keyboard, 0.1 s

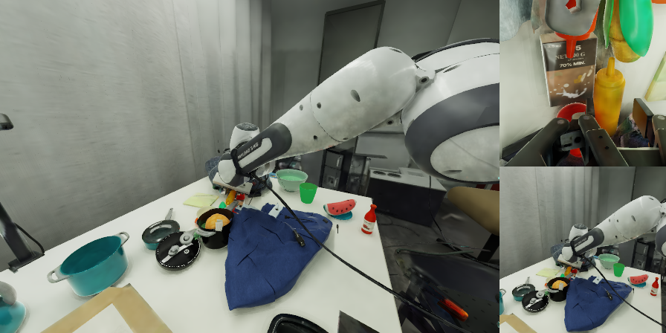R -88 353 644, -23 90 38, -94 -30 13, 42. Camera 410, 0 33 94, 100 1 0

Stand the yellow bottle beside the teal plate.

> a2 f2 w1
